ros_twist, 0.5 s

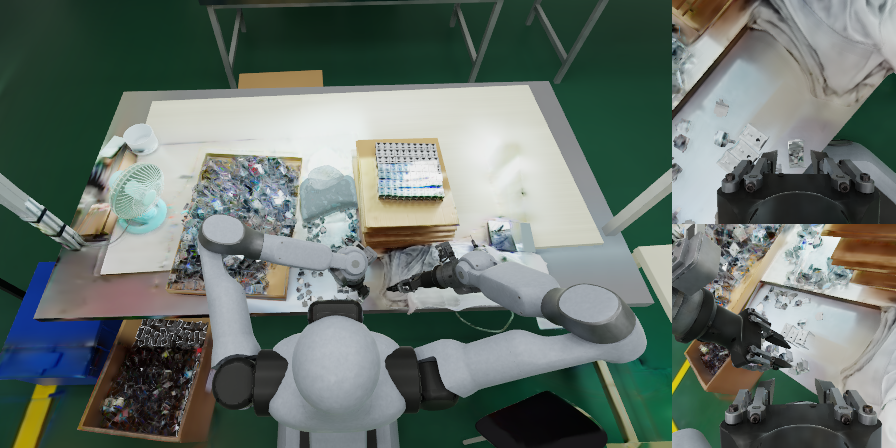R 312 -188 177, 16 63 -76, 50 -71 -50, 46. L 333 -85 70, 6 -14 -99, -74 -67 5, 38. Camera -135 -1 1319, 52 -1 -86, -3 -100 -1

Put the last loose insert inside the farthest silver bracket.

right_twist: {linear: {x: 0.000, y: 0.000, z: 0.000}, angular: {x: 0.00, y: 0.00, z: 0.00}}
right_gripper: {position: 0.046}
left_twist: {linear: {x: 0.005, y: 0.031, z: 0.054}, angular: {x: -0.23, y: 0.00, z: 0.00}}
left_gripper: {position: 0.070}
